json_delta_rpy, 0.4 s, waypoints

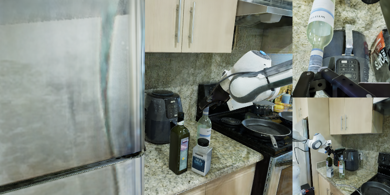R 465 59 309, 61 9 -79, -14 99 0, 88. Camera -171 641 575, 89 -37 -24, -39 -92 0

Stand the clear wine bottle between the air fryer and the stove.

{"arm": {"position": {"x": 32.5, "y": -67.7, "z": 4.1}, "rotation": {"roll": 0.2, "pitch": -1.0, "yaw": -8.8}, "grip": 0.99}}
